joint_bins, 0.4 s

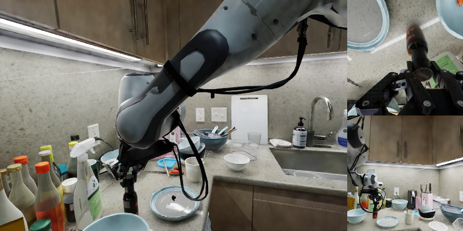R joints 36 29 -12 -101 1 147 19, 673 292 296, 30 3 -95, -13 99 0, 36. Camera 172 470 585, 79 -59 -16, -60 -80 -4

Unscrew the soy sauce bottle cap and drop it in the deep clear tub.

79 129 175 133 150 121 3 0
